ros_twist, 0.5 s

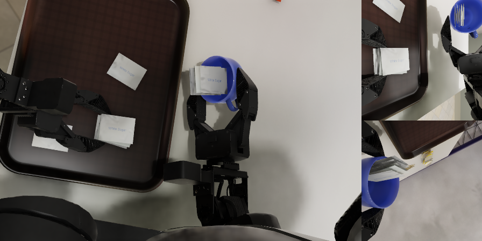R 373 -17 109, 97 22 -9, 18 -46 87, 85. L 231 151 11, 4 -82 -57, -100 -5 0, 49. Camera 88 233 875, 22 -24 -94, 23 -93 29

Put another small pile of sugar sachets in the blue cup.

right_twist: {linear: {x: 0.000, y: 0.000, z: 0.000}, angular: {x: 0.00, y: 0.00, z: 0.00}}
right_gripper: {position: 0.070}
left_twist: {linear: {x: -0.001, y: 0.000, z: 0.032}, angular: {x: -0.01, y: 0.01, z: -0.01}}
left_gripper: {position: 0.036}
